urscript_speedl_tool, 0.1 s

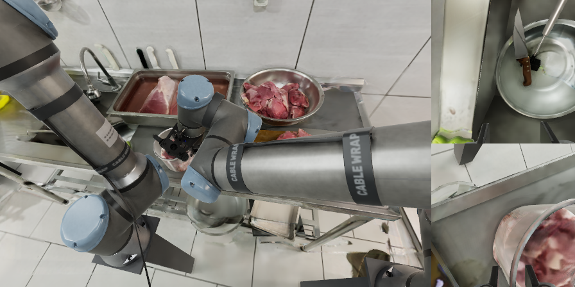R -148 556 380, -26 95 16, -81 -31 50, 28. L -644 495 570, 17 98 -10, 1 10 99, 51. Camera 919, -8 81 59, 100 10 0

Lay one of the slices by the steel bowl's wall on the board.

speedl(in_tool([-0.023, -0.074, -0.169, 0.00, 0.00, 0.00]), a=5) # right
rq_move(173) # right
speedl(in_tool([0.000, 0.000, 0.000, 0.00, 0.00, 0.00]), a=5) # left
rq_move(106) # left
